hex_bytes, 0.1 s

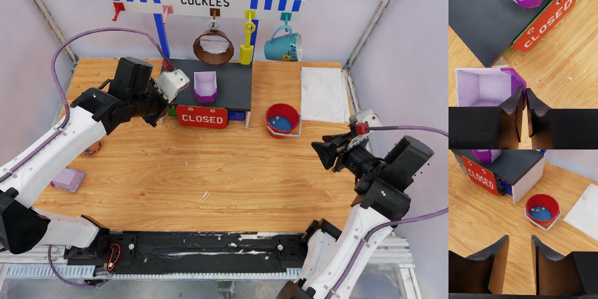R 251 592 329, -51 23 83, 85 -2 52, 29. L -163 639 450, 37 71 59, 66 25 -71, 6. Camera 855, 1 89 46, 100 -2 0

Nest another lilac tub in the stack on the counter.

800800800800800800A698D57D488671484C8EAFFF
